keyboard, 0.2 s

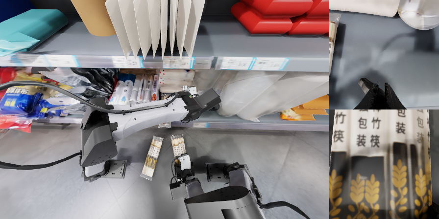R 108 700 -1, -9 83 55, 99 1 14, 68. L 129 438 282, 14 74 65, 99 -15 -4, 10. Camera 740, 0 87 50, 100 0 0

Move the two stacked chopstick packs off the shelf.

R> a1 f1 s2 k1 j1 x41 L> d21 f8 w4 x9
